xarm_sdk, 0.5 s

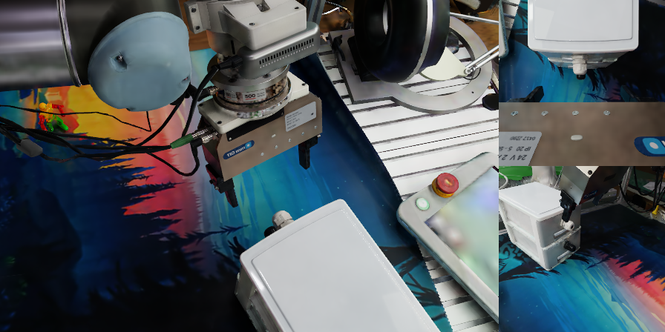R 607 -20 221, 10 -36 -93, -96 -28 0, 108. Camera 479 -279 803, 16 43 -89, 97 -25 6
arm.set_servo_cartesian([607.3, -20.3, 220.9, 179.9, -21.9, -73.4])
arm.set_gripper_position(850)

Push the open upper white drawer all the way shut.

finish()
